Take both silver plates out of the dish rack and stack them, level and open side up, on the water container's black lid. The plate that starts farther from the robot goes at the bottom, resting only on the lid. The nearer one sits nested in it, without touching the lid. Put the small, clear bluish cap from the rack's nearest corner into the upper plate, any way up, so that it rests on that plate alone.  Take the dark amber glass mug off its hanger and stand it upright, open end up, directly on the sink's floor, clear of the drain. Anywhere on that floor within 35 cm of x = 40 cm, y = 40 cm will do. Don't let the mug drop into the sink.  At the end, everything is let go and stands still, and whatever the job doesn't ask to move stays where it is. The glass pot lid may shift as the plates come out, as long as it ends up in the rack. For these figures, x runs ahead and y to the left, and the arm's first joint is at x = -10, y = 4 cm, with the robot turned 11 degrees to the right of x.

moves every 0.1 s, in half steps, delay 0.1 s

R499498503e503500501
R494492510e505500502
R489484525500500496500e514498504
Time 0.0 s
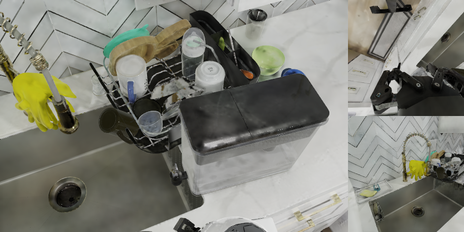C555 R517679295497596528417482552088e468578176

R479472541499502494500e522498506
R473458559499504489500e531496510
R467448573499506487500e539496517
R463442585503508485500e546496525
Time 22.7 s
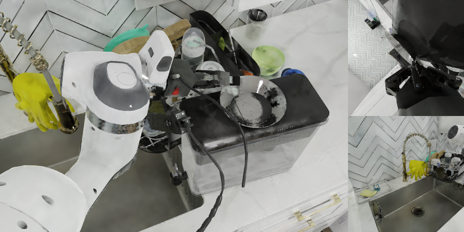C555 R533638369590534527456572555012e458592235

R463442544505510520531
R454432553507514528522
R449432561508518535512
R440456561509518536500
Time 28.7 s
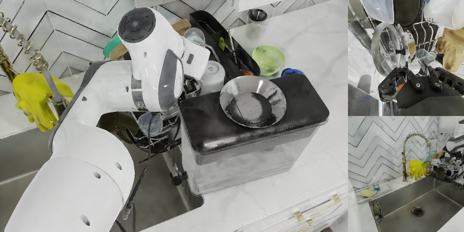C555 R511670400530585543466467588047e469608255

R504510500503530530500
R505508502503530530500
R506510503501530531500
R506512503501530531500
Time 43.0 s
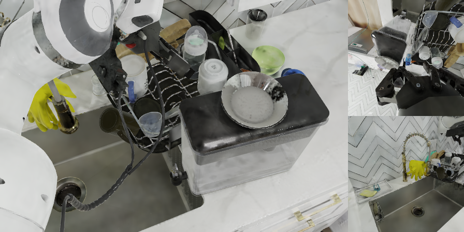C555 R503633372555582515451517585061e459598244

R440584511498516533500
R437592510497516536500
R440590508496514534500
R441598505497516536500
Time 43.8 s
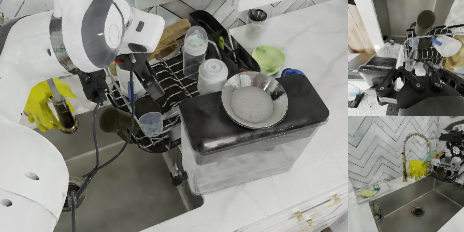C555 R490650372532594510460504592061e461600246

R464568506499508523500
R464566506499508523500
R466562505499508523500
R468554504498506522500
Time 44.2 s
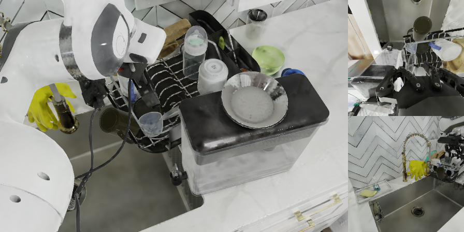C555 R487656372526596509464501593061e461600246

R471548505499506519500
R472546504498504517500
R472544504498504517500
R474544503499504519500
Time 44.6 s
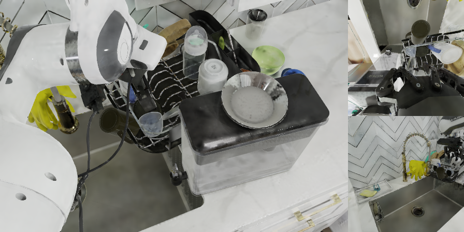C555 R484660372521597509466499594061e461600246

R477540504498504517500
R480536502499502514500
R480530502498502513500
R480528502500502512500
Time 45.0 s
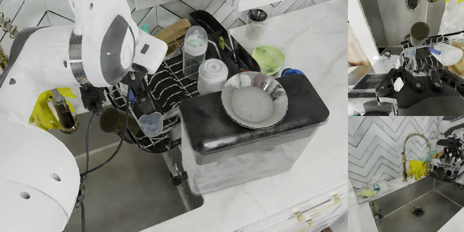C555 R484662372519598509467498594061e461600246

R480526502498502513500
R482526501497502511500
R484524500497502511500
R488522500498500508500
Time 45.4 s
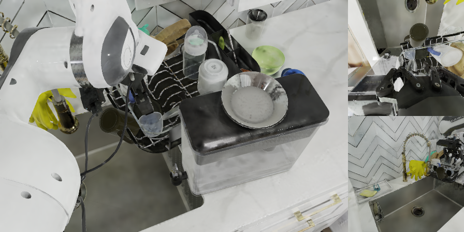C555 R482663372517598509467497594061e461600246

R494516501
R497510502
R500504504
R500500504
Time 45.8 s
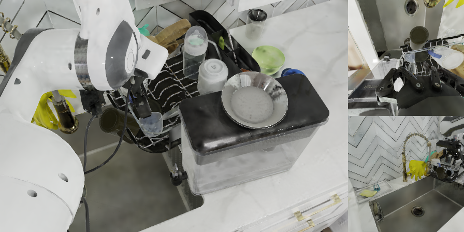C555 R481665372514599508468497595061e462600247

R502500503
R502500503
R502500503
R502500503
R502500503
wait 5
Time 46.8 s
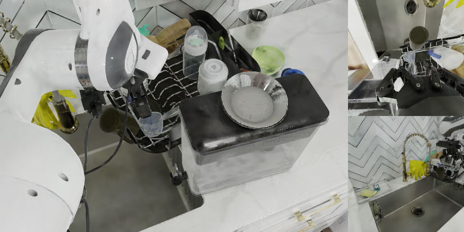C555 R481665372514599508467497594061e462601247

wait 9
R509526495500506500500
R518552492500510500500
R522570490500514500500
R521576488501514502500
R514564488501514502500
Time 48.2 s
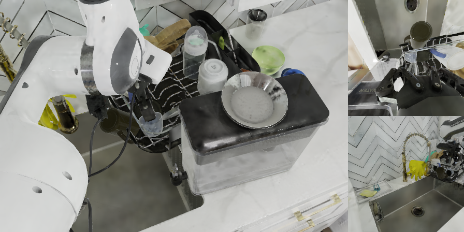C555 R484671372516598507470498595061e462601248

R506552490502510503500
R501542493502508503500
R497534495502506503500
R494526494502506503500
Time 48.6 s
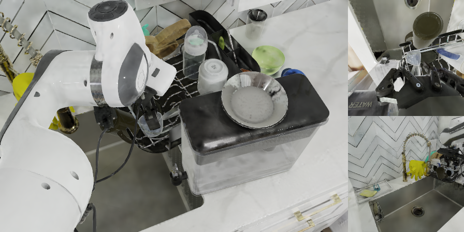C555 R487679372517598506472499596061e461602249

R494524494502506503500
R494522494503506505500
R495524496503506505500
R495526496503506505500
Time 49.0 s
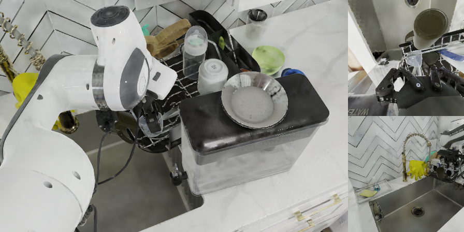C555 R487681372517598506472499596061e461603249

R495526496502506503500
R495522496502504503500
R493516495502504503500
R493510495502504503500
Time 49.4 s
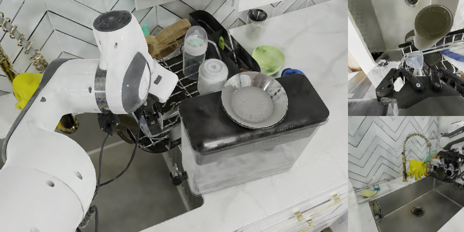C555 R487684372517598506473499596061e461603249

R493508495502504503500
R493506495503504505500
R493506495503504505500
R492506493502504503500
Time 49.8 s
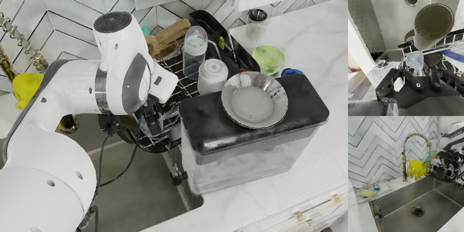C555 R487684372516598507473498596061e461603249

R493502492
R493498492
R493494492
R495494491
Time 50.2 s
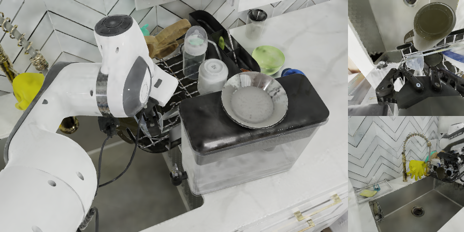C555 R487685372516598507475497597061e461603249

R495496491
R498498492
R500502491
R500504491
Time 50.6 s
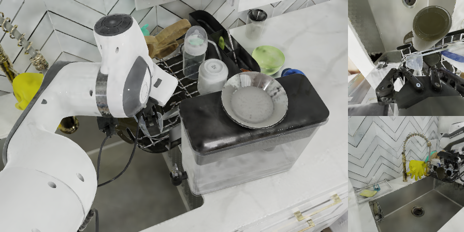C555 R487684372515599508475496597061e461602249

R500504491
R500504491497500499460
R500504491497500499460
R501502493497500499460
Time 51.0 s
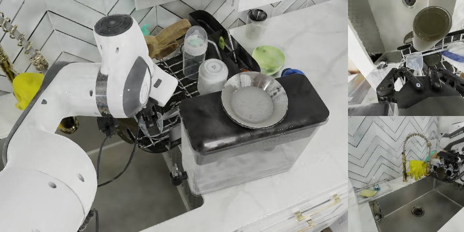C555 R486685372515599508475496597053e461602248

R503498498499500498460
R503498501499500498460
R503498501499500498460
R503498501499500498460
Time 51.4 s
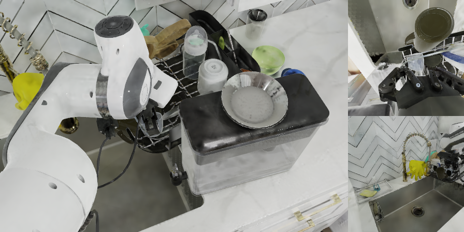C555 R486685371514599507475496597046e461602248

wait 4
R503480496
R503462494
R503428496
R501400502
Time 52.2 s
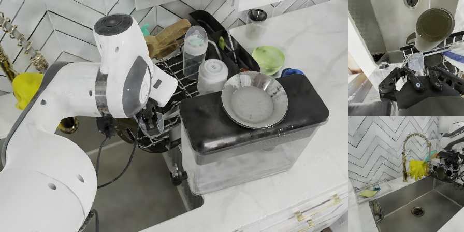C555 R486683370515599506475498597046e461601248

R499372510507492492490
R496358521511484482490
R500354525518474474490
R504354523519468469490
